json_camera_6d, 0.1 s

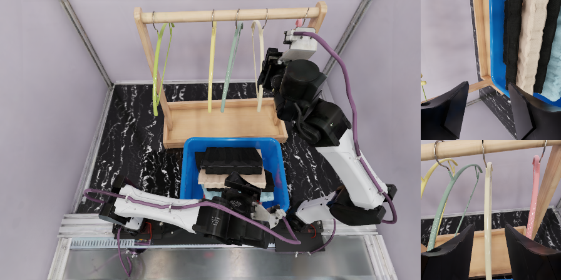R 166 -203 606, 1 -86 52, 100 4 5, 40. L 77 131 693, 41 -42 81, -2 89 46, 55. Camera 957, -1 -50 -87
{"right": {"position": [0.166, -0.203, 0.606], "rotation": [0.067, -0.514, -0.855, 0.998, 0.043, 0.053], "gripper": 0.040}, "left": {"position": [0.077, 0.131, 0.693], "rotation": [0.914, 0.201, -0.352, -0.017, 0.887, 0.462], "gripper": 0.055}}

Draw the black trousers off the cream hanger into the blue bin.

{"done": true}
